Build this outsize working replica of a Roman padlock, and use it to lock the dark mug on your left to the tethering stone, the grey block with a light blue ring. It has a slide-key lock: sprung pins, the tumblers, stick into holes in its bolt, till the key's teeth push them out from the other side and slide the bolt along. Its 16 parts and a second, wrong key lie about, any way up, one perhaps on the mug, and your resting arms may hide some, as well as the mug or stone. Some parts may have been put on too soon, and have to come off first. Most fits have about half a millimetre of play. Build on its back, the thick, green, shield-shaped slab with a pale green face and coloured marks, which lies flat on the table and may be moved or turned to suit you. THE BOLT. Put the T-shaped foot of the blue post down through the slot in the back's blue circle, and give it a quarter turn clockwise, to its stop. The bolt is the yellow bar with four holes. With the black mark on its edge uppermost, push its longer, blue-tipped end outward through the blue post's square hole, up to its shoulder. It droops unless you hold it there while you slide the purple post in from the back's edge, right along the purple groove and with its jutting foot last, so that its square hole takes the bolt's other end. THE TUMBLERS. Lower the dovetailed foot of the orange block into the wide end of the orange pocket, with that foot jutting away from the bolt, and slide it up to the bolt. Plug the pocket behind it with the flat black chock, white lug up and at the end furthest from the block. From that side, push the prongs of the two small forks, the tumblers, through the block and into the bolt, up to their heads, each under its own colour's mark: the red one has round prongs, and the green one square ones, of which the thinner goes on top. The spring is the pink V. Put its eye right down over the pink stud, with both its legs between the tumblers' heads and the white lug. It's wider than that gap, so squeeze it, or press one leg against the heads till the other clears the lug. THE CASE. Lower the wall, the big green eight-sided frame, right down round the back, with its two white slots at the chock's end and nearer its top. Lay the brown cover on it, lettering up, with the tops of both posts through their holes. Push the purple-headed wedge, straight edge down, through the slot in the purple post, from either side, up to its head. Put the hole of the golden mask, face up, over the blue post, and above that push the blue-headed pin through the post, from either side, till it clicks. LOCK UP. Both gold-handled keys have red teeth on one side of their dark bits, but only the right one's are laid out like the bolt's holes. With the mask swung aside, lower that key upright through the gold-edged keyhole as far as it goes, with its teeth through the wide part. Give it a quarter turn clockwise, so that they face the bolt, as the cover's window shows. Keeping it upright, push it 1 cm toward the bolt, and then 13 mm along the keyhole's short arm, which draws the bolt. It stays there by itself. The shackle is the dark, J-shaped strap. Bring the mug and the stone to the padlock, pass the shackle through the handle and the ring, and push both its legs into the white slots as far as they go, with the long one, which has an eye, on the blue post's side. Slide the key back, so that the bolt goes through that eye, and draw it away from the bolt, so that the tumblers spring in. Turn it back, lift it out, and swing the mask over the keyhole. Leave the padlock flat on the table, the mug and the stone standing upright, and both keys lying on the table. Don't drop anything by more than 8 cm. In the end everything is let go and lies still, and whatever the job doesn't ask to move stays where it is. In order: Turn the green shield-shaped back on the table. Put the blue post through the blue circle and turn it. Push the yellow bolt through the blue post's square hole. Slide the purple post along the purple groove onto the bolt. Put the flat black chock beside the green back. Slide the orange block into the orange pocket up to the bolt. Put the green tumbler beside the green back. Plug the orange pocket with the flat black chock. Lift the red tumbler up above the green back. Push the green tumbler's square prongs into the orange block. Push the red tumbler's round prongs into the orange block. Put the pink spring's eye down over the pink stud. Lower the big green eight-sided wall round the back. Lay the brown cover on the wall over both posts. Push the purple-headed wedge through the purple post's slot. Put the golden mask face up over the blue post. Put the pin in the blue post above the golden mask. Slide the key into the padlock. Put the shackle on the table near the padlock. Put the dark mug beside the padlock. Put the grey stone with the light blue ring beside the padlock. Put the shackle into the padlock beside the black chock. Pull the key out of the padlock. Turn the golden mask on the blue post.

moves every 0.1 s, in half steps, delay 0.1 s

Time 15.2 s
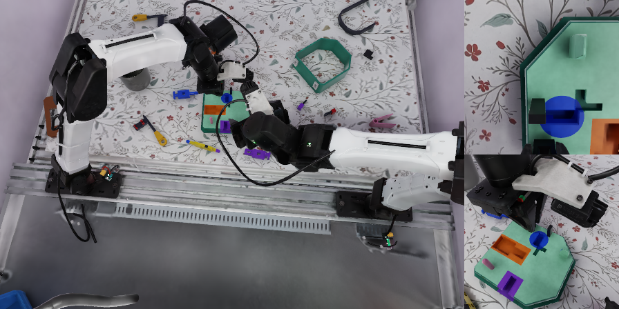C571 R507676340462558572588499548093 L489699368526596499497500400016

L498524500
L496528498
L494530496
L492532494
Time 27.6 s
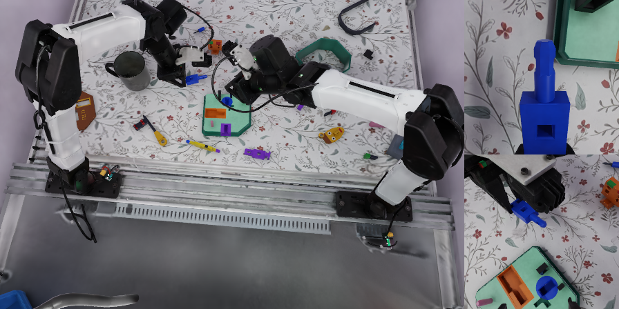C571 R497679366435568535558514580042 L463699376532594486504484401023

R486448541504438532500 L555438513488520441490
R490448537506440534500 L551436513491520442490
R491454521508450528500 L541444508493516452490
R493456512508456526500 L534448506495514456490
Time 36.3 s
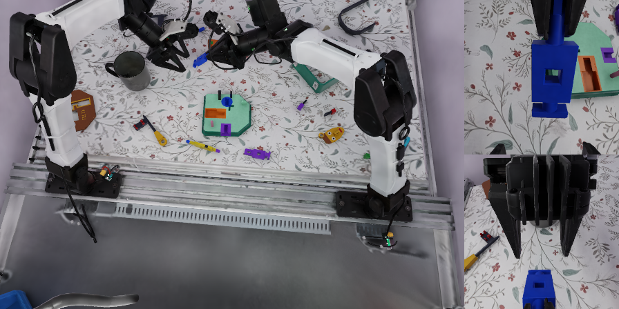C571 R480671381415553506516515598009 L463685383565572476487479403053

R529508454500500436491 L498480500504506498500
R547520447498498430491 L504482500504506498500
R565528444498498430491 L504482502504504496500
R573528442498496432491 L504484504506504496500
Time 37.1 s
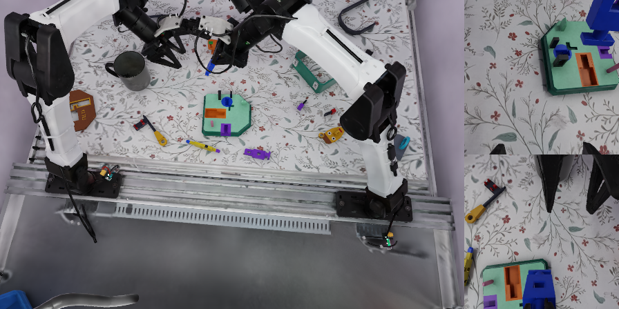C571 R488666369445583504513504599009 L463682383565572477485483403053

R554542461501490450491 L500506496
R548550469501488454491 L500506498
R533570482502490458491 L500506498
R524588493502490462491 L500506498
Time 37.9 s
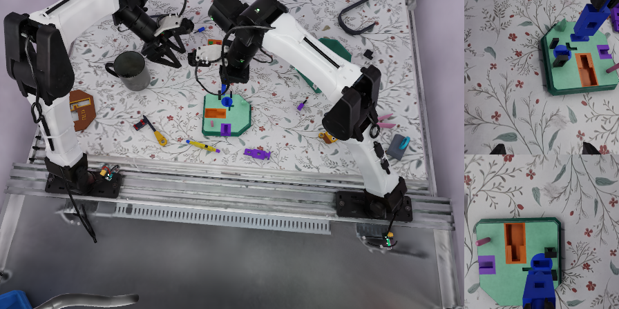C571 R493682364470595499503502600009 L463682383565572476485482403053

R506550504503498488491 L500506498
R508548502503500490491 L500504498
R508548500501500490491 L500504498
R508542500503500490491 L500504498
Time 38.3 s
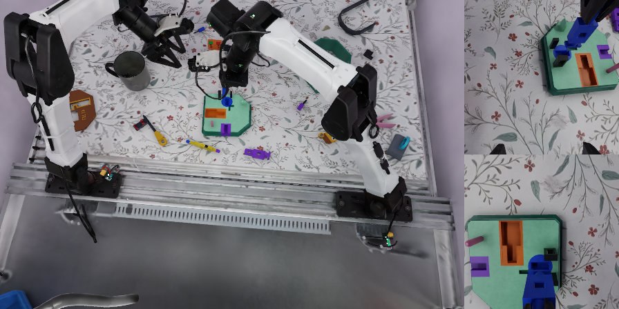C571 R493687364472596499502502600009 L463682383565572476485482403053

R504528502506500494491 L500504498
R506524500506500494491 L500504498
R508526498504500494491 L500504498
R508520498504502494491 L500504498
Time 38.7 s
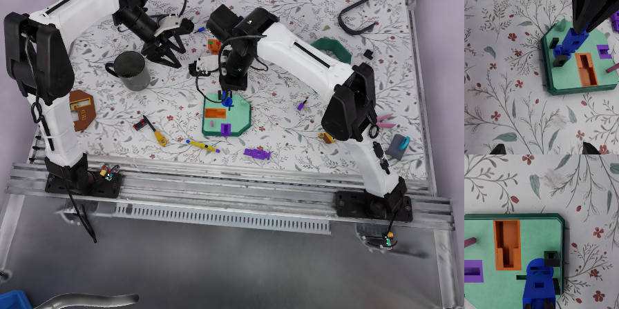C571 R493691365473596499502502600009 L463682383565572476485482403053

R508518500506502494491
R508512498506502494491
R508508498506502494491
R508502496504502496491
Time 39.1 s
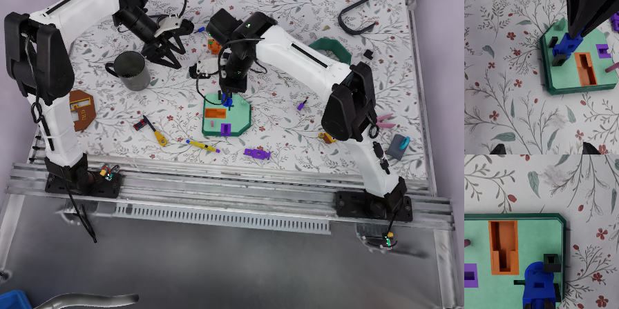C571 R492693365473596499502502600009 L463683383565572476485482403053

R510500495504502496491
R510500495504502494491
R510498495504502494491
R508492498
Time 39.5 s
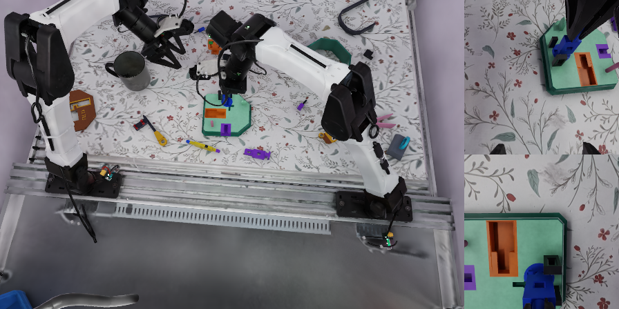C571 R493694365474597500502501600009 L463682383565572476485482403053

R508490496
R508490498
R506490498
R502490500
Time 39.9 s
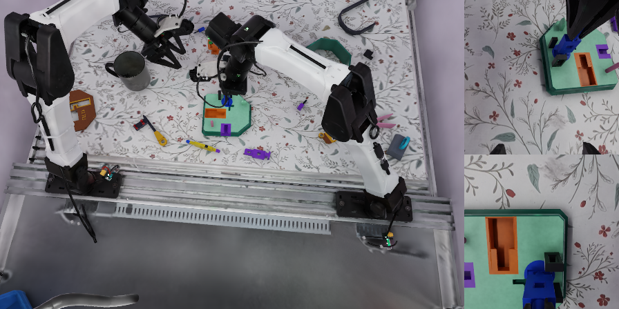C571 R493694364476597501502500600009 L463682383565572476485481403053

R500492500
R500494498
R500496498
hold
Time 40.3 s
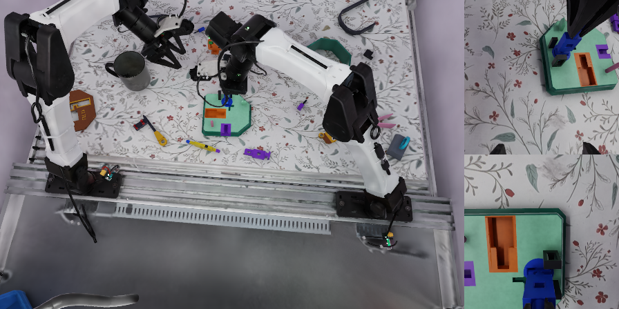C571 R493694364476597501503499600009 L463682383565572476485481403053

R500496500
R500496500
R498496500
R498496500
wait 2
R500500500
R502502498500502500491
R502502498
R504506498
R506512496
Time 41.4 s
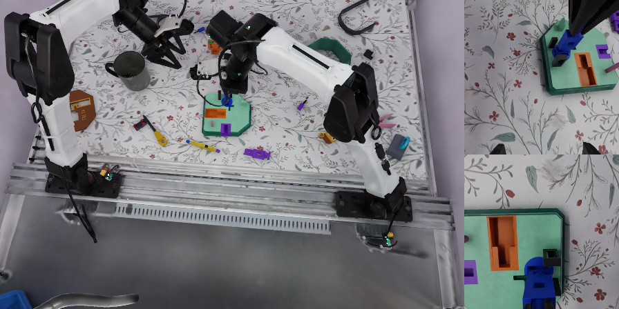C571 R494692364475597502503499600009 L463682383565572476485481403053

R506518496
R506518496
R502516500
R500516500
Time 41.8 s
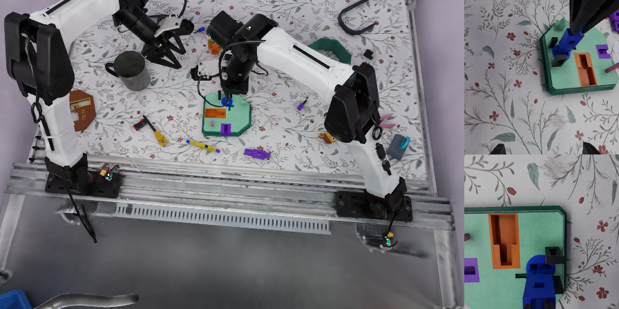C571 R494693364476597501504500600009 L463682383565572476485481403053

R500516500
R500516500
R500518500
R500516502
R500516502
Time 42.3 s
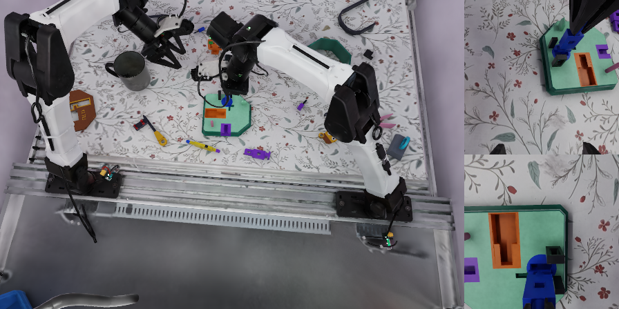C571 R494694364476597501504500600009 L463682383565572476485481403053

R498514502
R496516504
R496514504
R496514504
R496514504
R496514504
R496514504
R498514502
R500514502
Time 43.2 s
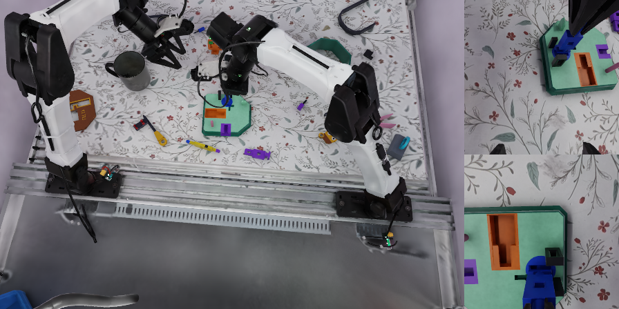C571 R494694364475597502504499600009 L463683383565572476485481403053

R502514500
R502510500
R502508500
R502508498
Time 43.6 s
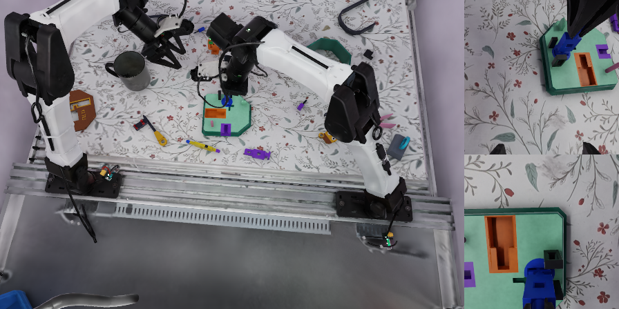C571 R494694364475597502504499600009 L463683383565572476485481403053

R502508498
R502506500
R502506500
R500504500
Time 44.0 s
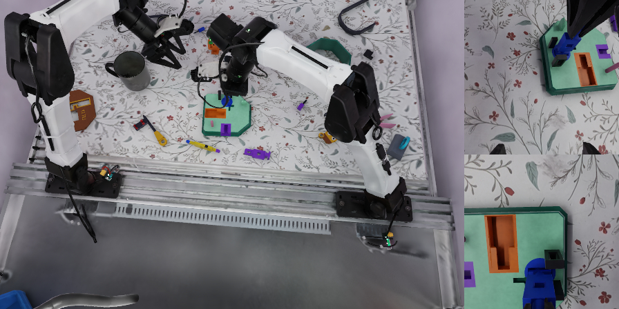C571 R494695364476597502504499600009 L463683383565572476485481403053

R500504500
R500504500
R500504500
R500504500
R500504500
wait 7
R504502502
R506504504500502502491
R506506504
R506508504
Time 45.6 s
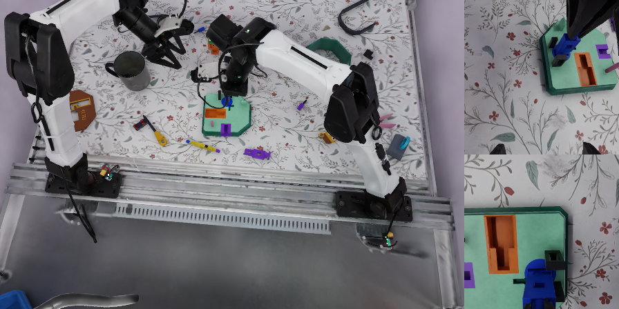C571 R494696364476597502504499600009 L463683383565572476485481403053

R506508502
R506508502
R504510504
R504510504
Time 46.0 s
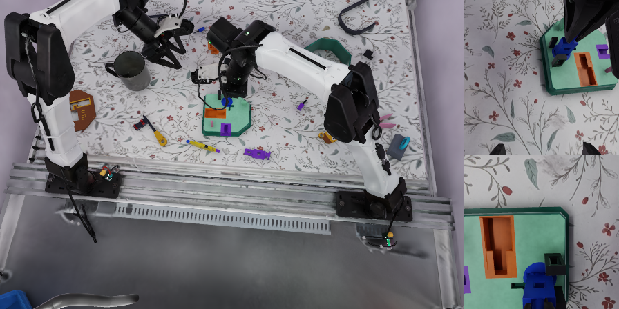C571 R494698364476597501504499600009 L463683383565572476485481403053

R504506504
R504506504
R504502504
R504502504
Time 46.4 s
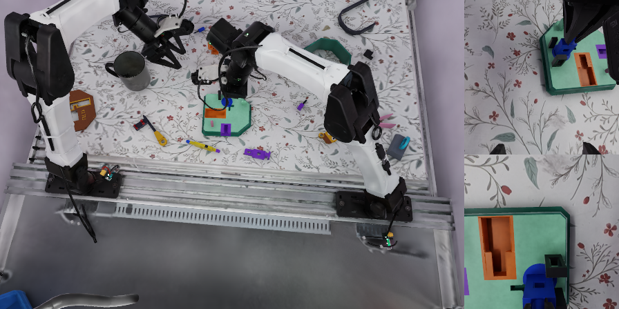C571 R494698364476597501504499600009 L463683383565572476485481403053

R504502504
hold
hold
R500500498500506502491
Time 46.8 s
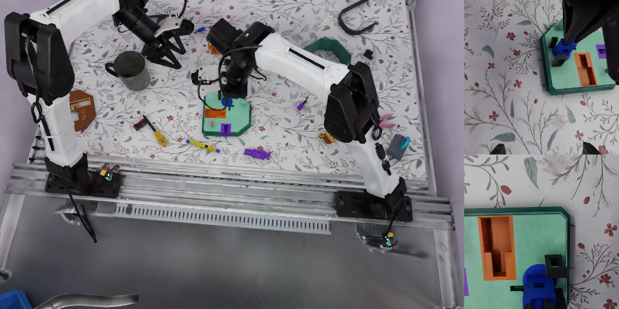C571 R494698364476597502504499600009 L463683383565572476485481403053

R498500496500510502491
R498500496500526502491
R498500498500540500491
R500500502500552500491
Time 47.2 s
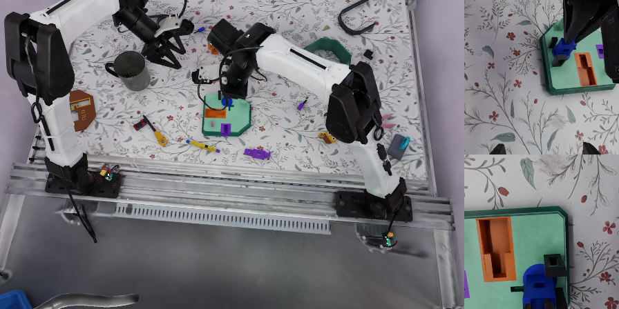C571 R494698364474597503512500599009 L463683383565572476485481403053

R500500500500558500491
R500500500500560500491
R502500500500562498491
R502500500500562498491
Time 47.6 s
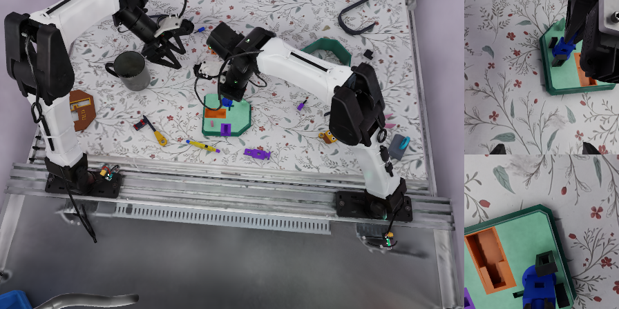C571 R494698364476597509538500593009 L463683383565572476485481403053

R502500500502562498491
R502500500502562500491
R502500500502562500491
R502500500502562500491
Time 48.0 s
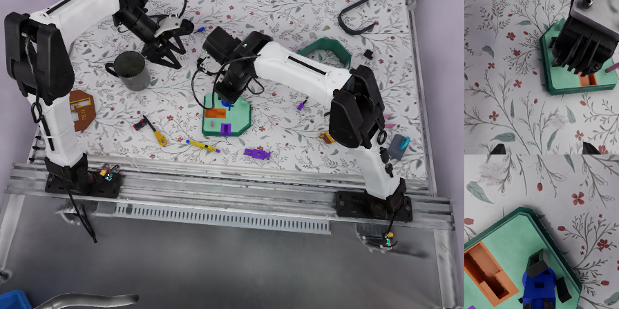C571 R494698364480597516562500579009 L463683383565572476485481403053

R502500500502562500491
R502500500502562500491
R502500500500562500491
R502500500500562498491
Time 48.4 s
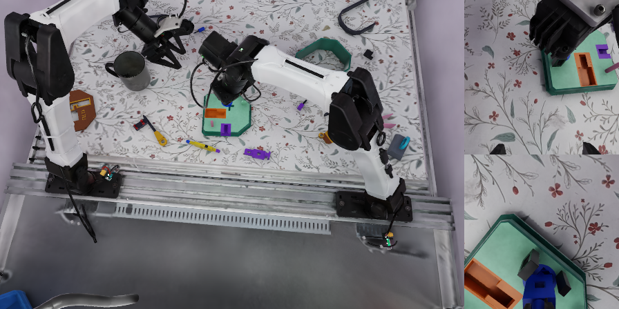C571 R494698364485597521581500558009 L463683383565572476485481403053

R500500502500562498491
R502500500500562496491
R502500500502562498491
R502500500502562498491
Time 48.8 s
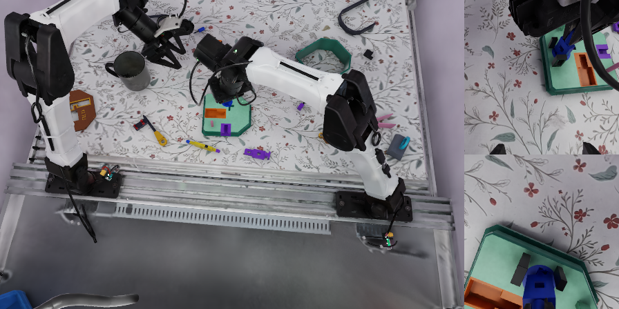C571 R494698364491597524594500533009 L463683383565572476485481403053

R502500498502562498491
R502500498500562498491
R502500500500562498491
R502500500502544498491
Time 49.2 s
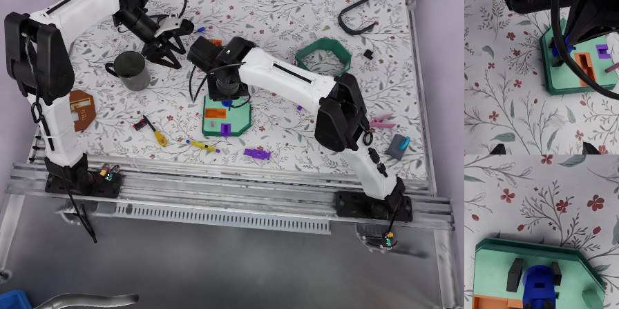C571 R494698364498597525600500505009 L463683383565572476485481403053

R502500500502528498491
R502500500504514498491
R502500500502508496491
R502500500502506496491
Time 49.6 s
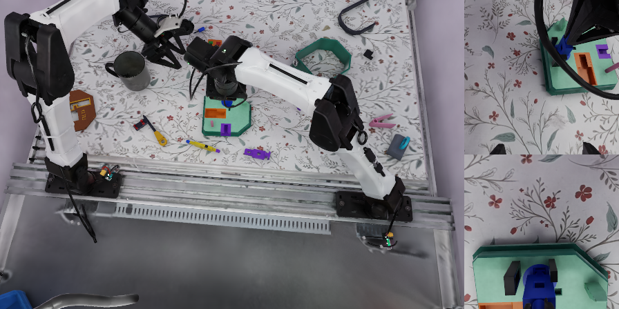C571 R494698364500597525600501495009 L463683383565572476485481403053

R500500500502506496491
R502500500502504498491
hold
hold
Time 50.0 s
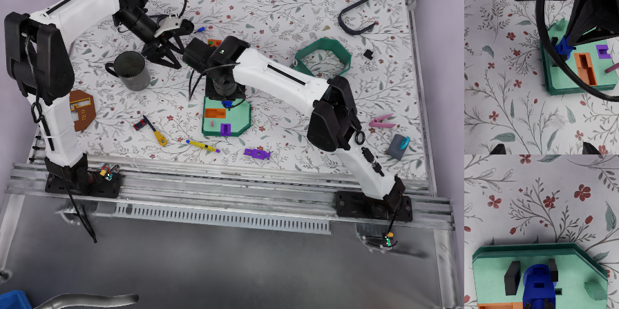C571 R494698364502597525600499494009 L463683383565572476485481403053

hold
R504500504
R504502506
R504502506500500500524
